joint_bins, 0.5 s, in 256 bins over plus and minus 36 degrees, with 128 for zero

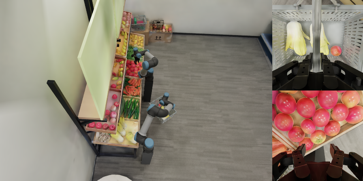R joints -245 -113 133 -103 -94 -30, 219 -793 472, -13 10 -99, -56 -83 -1, 54. L joints 61 -41 78 -127 -90 203, -238 -105 276, 0 0 -100, 61 -79 0, 17. Camera 146 1296 2679, 2 -56 -83, -100 -5 1

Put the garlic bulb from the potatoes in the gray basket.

126 129 127 128 127 129 163 128 128 128 128 128 128 1
